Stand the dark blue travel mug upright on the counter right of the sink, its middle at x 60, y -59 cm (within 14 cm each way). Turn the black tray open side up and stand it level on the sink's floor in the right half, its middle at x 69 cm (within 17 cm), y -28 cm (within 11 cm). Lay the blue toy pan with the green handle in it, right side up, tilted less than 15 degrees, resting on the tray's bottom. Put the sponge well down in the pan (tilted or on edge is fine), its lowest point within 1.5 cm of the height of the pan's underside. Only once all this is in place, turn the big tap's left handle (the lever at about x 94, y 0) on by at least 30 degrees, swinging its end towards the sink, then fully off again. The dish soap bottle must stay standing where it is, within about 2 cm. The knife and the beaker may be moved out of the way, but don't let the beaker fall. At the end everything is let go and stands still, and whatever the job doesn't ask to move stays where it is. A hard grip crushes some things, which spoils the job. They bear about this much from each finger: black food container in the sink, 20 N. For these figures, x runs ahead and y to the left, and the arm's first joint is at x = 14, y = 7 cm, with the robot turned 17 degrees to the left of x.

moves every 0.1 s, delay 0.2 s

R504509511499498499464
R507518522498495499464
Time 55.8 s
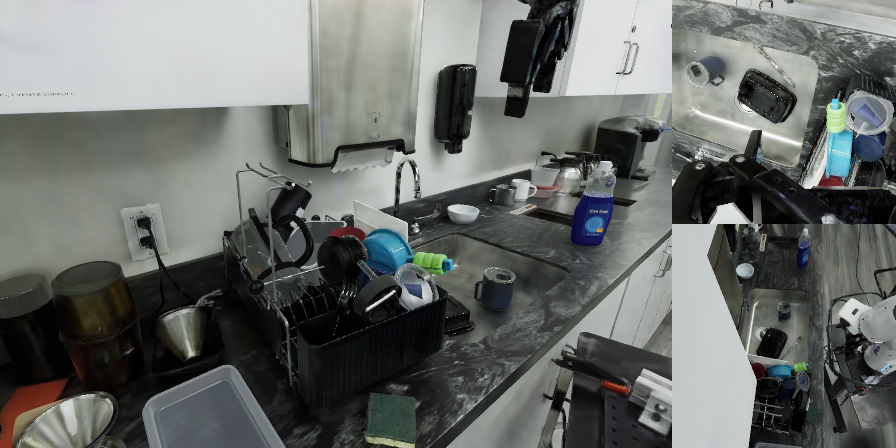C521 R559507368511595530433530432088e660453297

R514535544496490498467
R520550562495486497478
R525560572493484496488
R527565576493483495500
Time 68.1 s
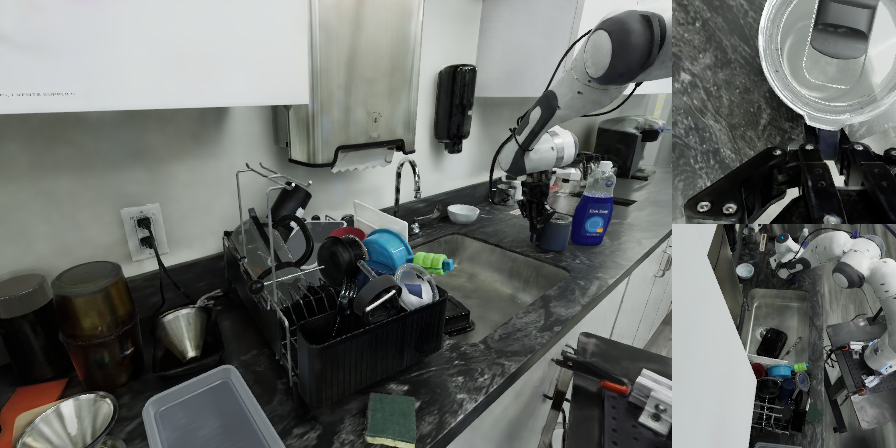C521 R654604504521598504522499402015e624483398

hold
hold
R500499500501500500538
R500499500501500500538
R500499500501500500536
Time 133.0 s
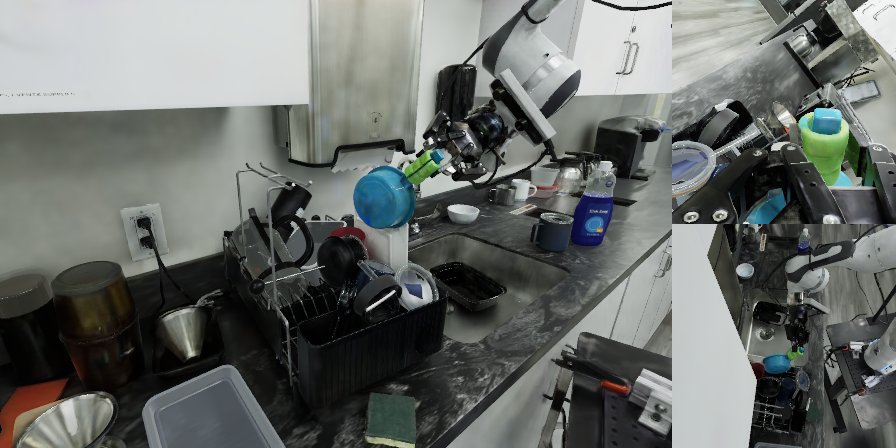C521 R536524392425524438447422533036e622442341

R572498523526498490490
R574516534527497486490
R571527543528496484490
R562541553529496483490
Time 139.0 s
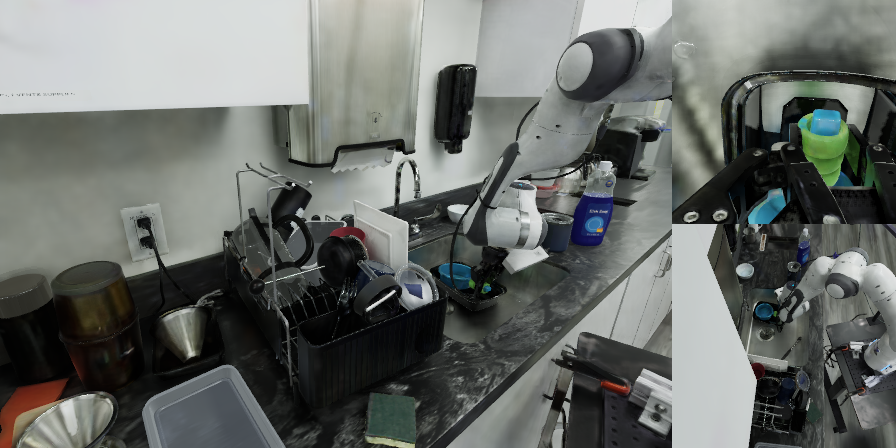C521 R609643484496597524411508455036e614492401

R499511505
R499507506
R498504506
R498503505
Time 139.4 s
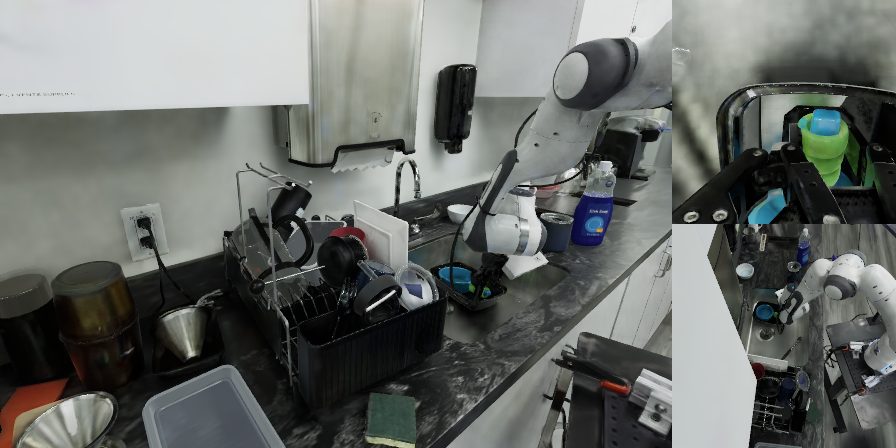C521 R609646484497597525411509455036e615495402

R498503504
R498503503
R498503503
R499503503
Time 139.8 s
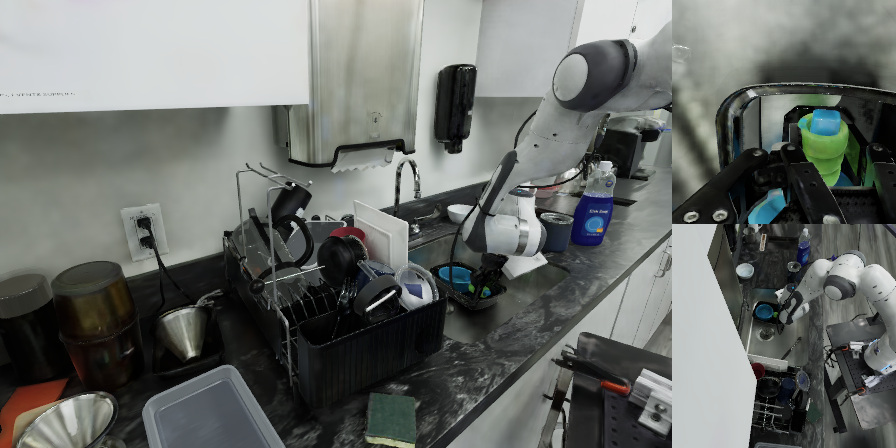C521 R609646485497597525411509456036e615495402

R499503502
R500502501
hold
hold
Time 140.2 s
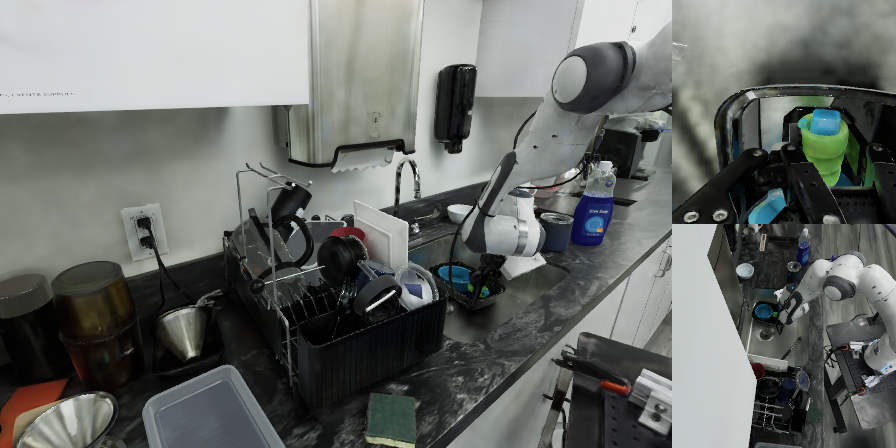C521 R609646486497597526410508457036e615496403

hold
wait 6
R500500498500500500521
R500500498500500500521
R500500498500500500521
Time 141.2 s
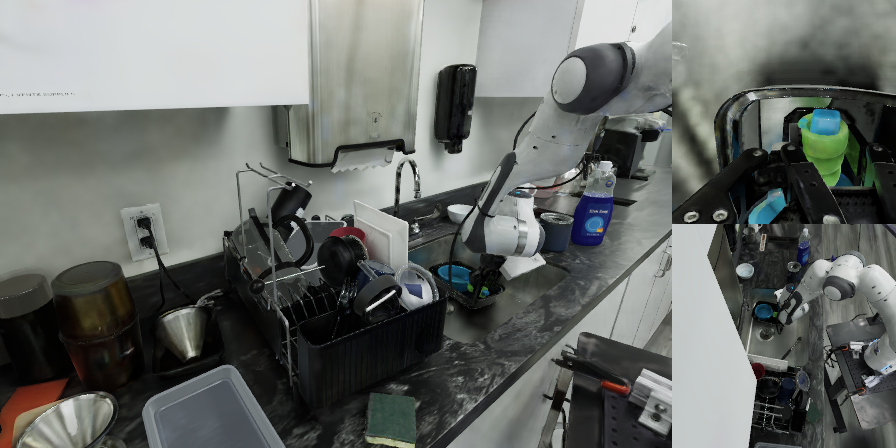C521 R609646486497597526410508457036e615496403

R500499499500500500513
R500498501
R500497501
R500497501
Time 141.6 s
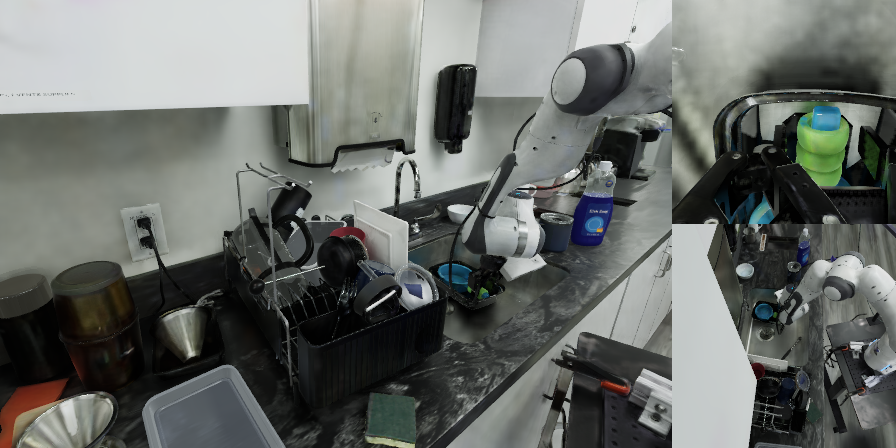C521 R609647485497597525410508457057e615497403

R500497501
R500497501
R500497501
R500497501
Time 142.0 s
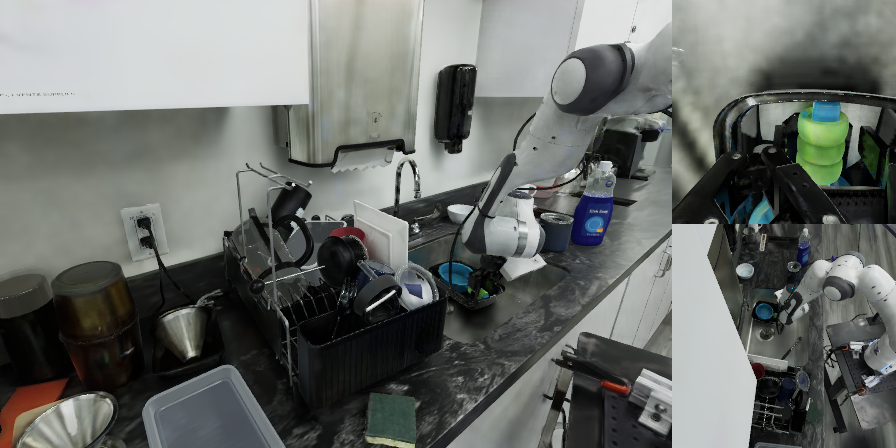C521 R609647485497597525410508457057e615497403

R500497501
R500498500
hold
R500490496
R501482494
R501464488
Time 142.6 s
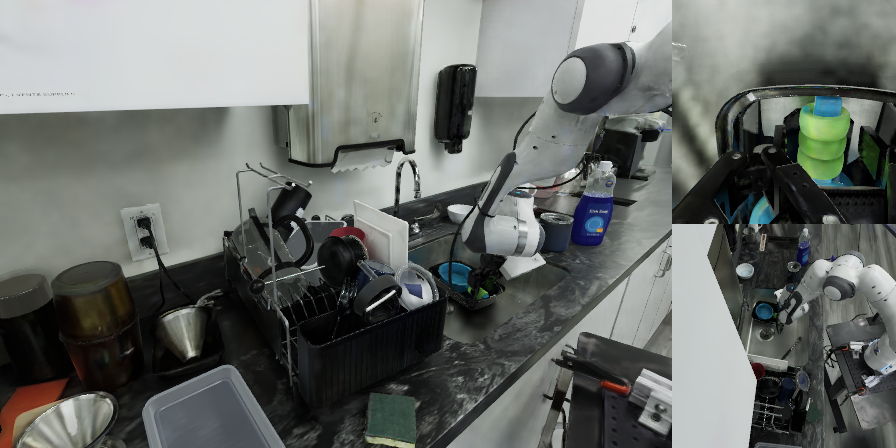C521 R609646486497597525410508457057e615496403

R502449482
R502433472499499500500
R502423464498497500500
R501414452495494501500
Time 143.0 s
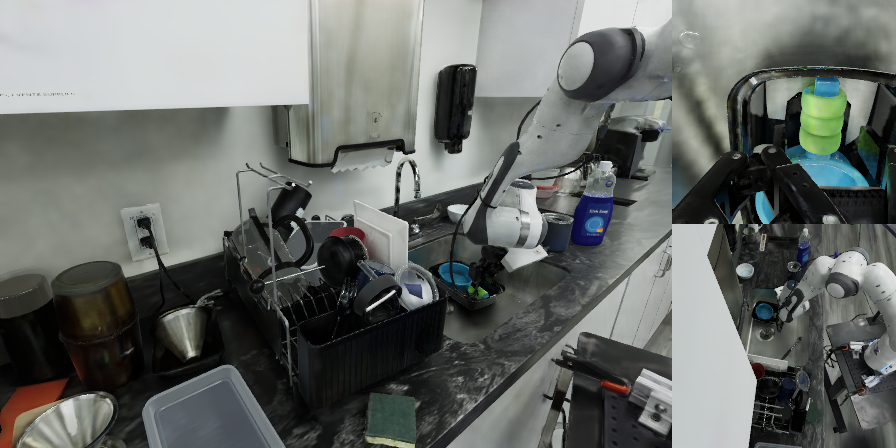C521 R609636486496596527410508457057e615487398

R501408443494491501500
R499405434493488501500
R498404429493487502500
R492409422493487501500
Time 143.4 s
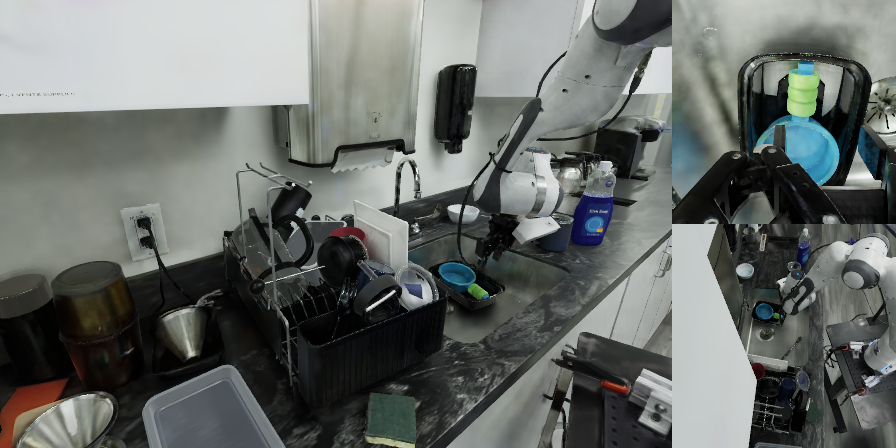C521 R608611476493597524413506451057e618467384

R486414417493488500500
R477424412493490498500
R469432408493492497500
R462441406493495496500
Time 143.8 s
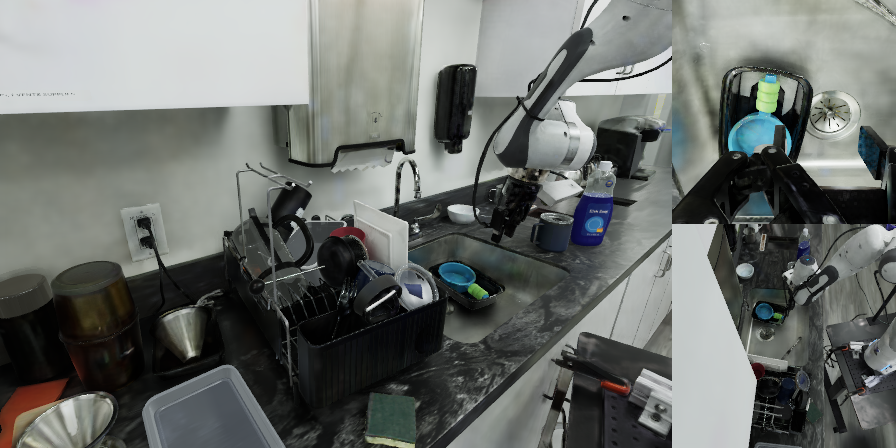C521 R605587457490598515420501441057e622449360

R458447406494497496500
R457450407494498495500
R458452409495498495500
R458452411495498494500
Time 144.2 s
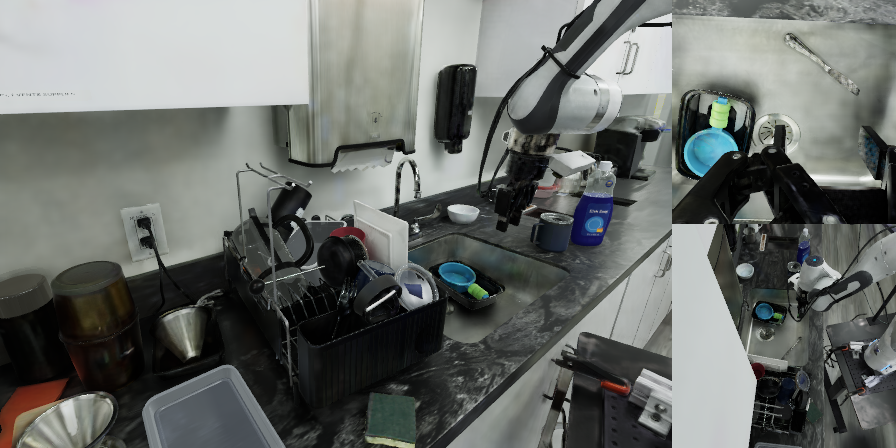C521 R592571431495600505423499436057e626442333

R459452412495498495500
R455456413497500496500
R450461414498502498500
R442474415501507501500
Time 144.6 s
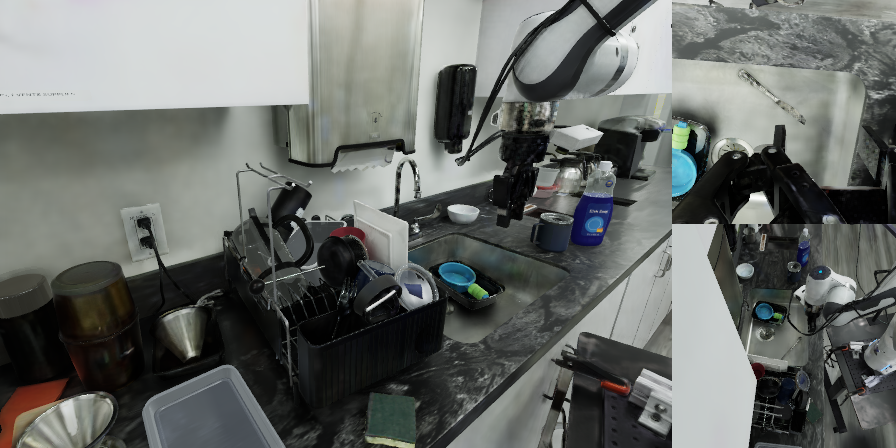C521 R579558405503600498425501434057e631442312

R436484416503510503500
R431498419505514506500
R429508422507517507500
R426515426509520509500
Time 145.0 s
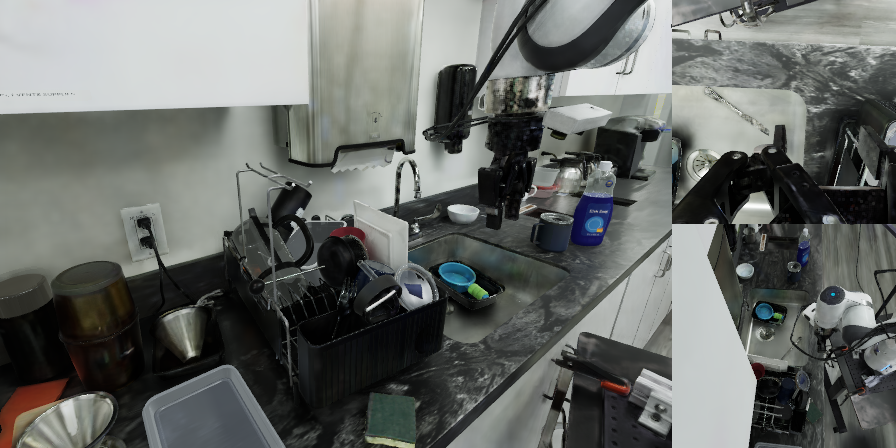C521 R562553381504600500420503440057e636446299

R424519429510521510500
R427528433513521511500
R429537436514520511500
R438551444516519511500
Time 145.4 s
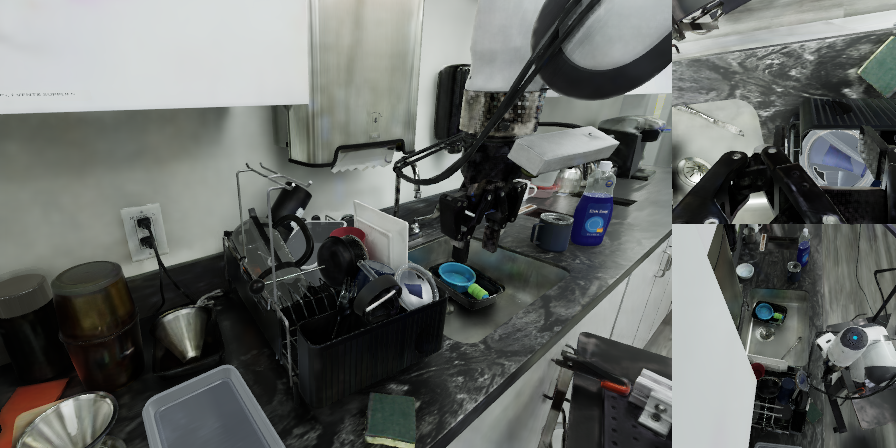C521 R542558360500599514410506458057e636448293

R446562452517517511500
R455569464518515510500
R460573469519514510500e424530462
R460576470520513510500e427552442
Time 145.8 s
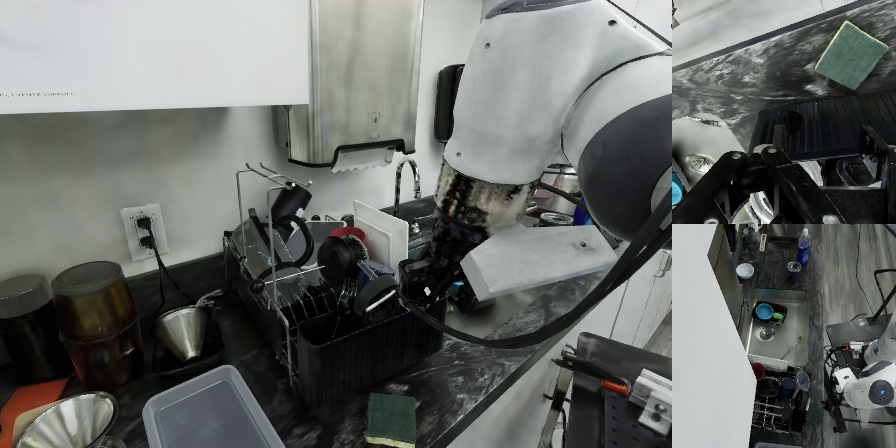C521 R530575347497593536403506475057e624451288

R459580469522513510500e434577424
R462571473522511509500e447583422
R466564478521509507500e461586426
R471544485516505506500
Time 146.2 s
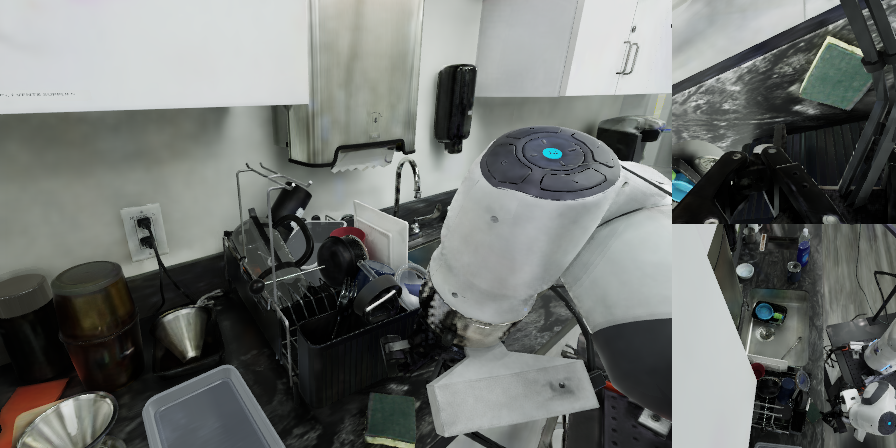C521 R525594341498587550401504488057e609461277

R471521490510502506500
R471504487503500506500
R472497482498500505500
R475496477495500505500
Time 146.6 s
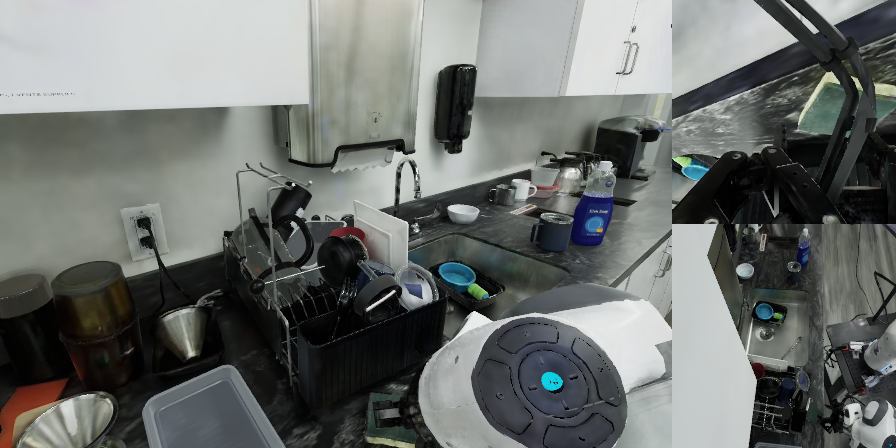C521 R524606343499576565400504494057e602476264

R477496476495500504500
R481497479495499503500
R489497486497499502500
R496498493
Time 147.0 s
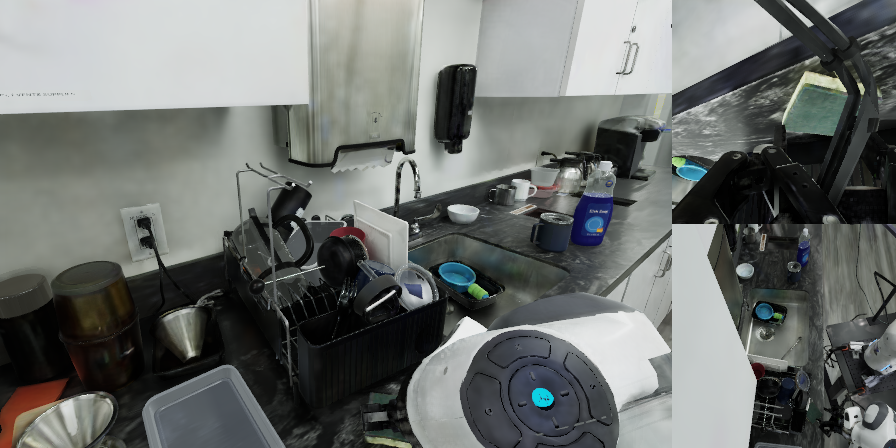C521 R519605339497577563400501494057e601478263

R501499498
R503499500
R503500500
R503500501
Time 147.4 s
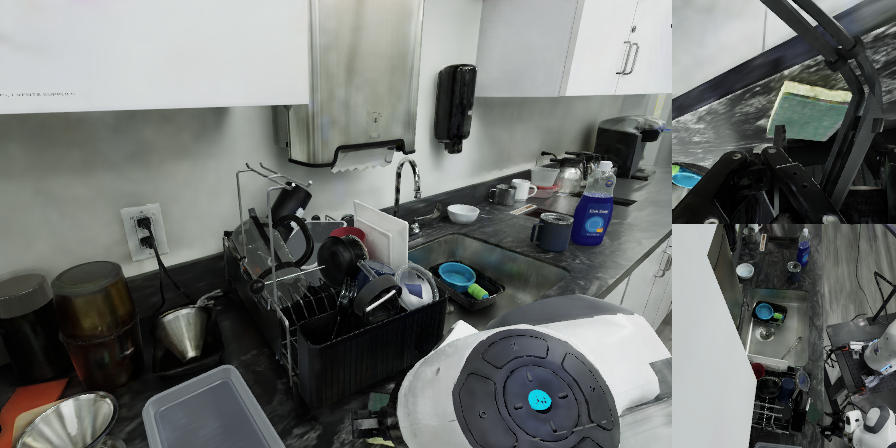C521 R517605337496578562400499494057e601478263

R503500501
R503500501
R502500501
hold
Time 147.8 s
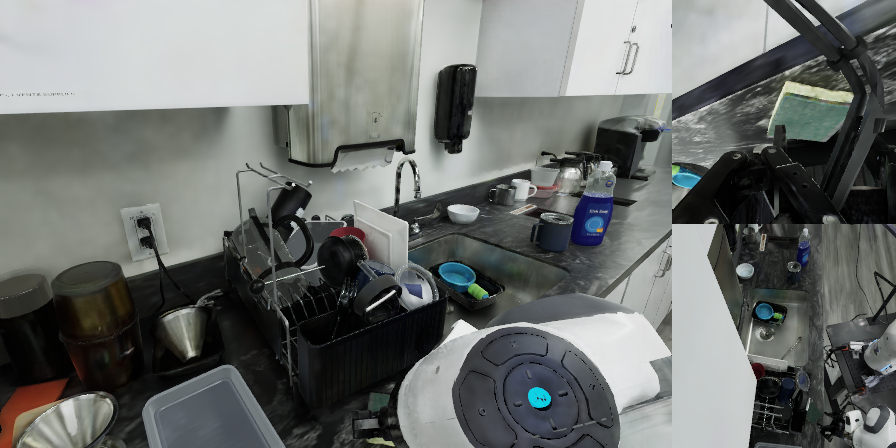C521 R517605337496578562400500493057e601478263

hold
hold
hold
R499501501500500500532
R499503502500499500532
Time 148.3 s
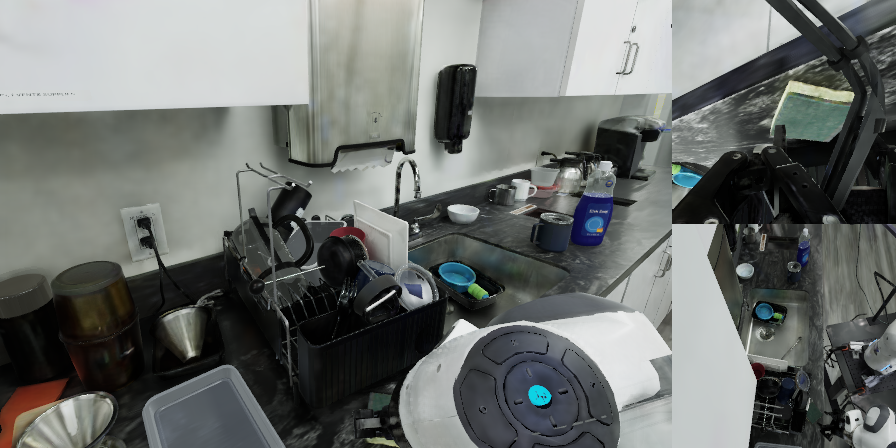C521 R518605337496579562400500493057e601478263

R499507505500499500529
R498511508500499501519
R497518512500499501509
R496524516
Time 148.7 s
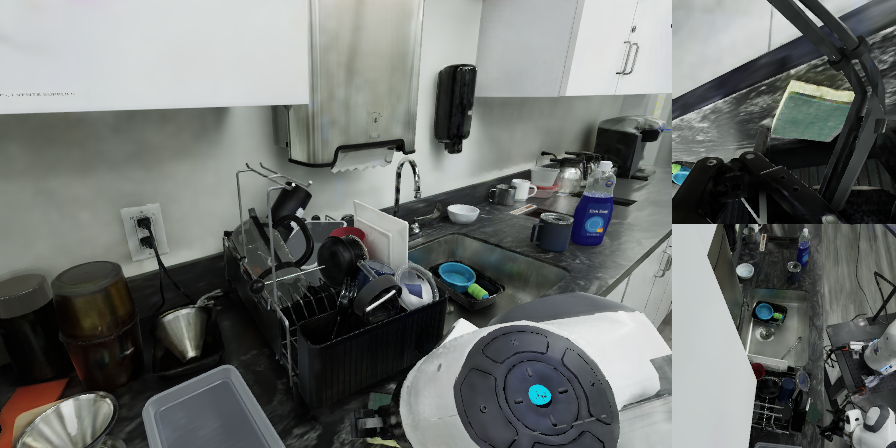C521 R518605338496579562400501493088e600478263

R495527519
R493527521
R492525520
R491524518
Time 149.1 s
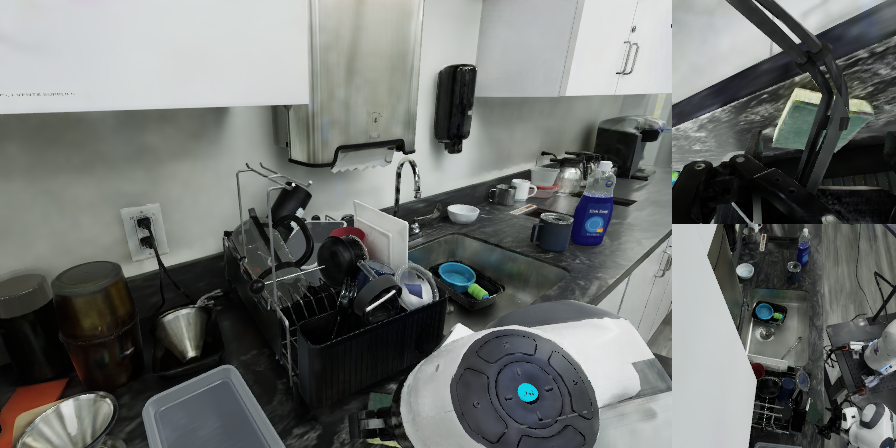C521 R519611341496579561400501493088e596480264

R491521514
R490518510
R491514507
R491511504
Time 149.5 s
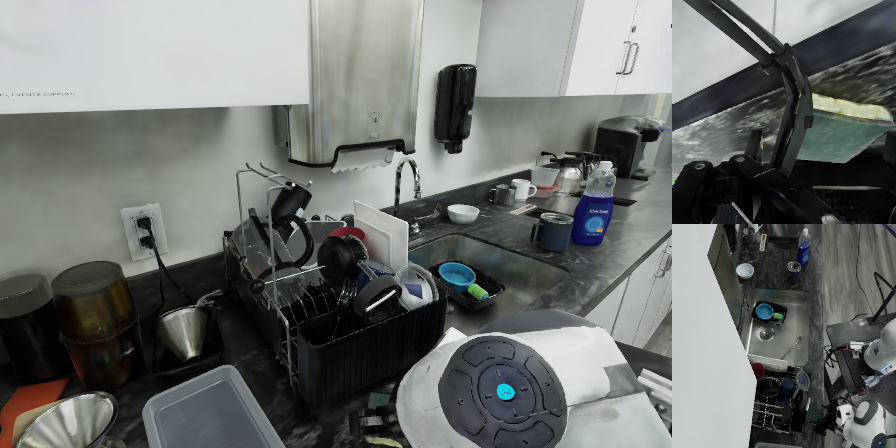C521 R519615346496579561400501493088e592482265

R491510502
R491509502
R492509502
R493508503
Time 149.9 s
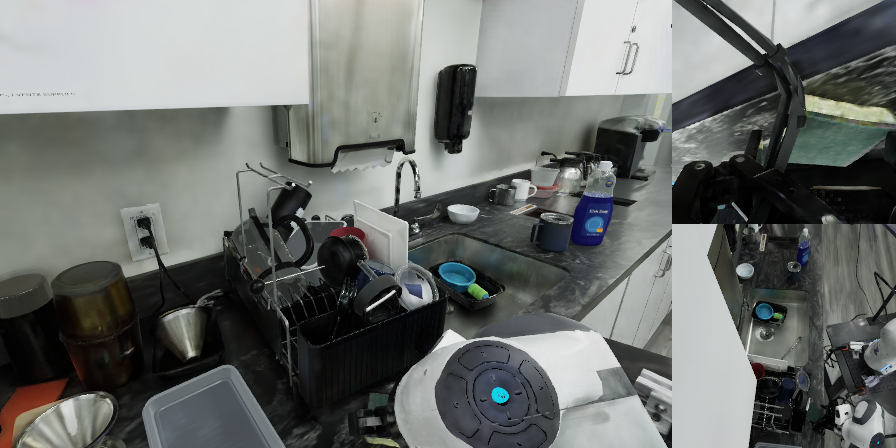C521 R518616346496579561400501493088e590484265

R495506503
R498505501
R501504500
R503502499
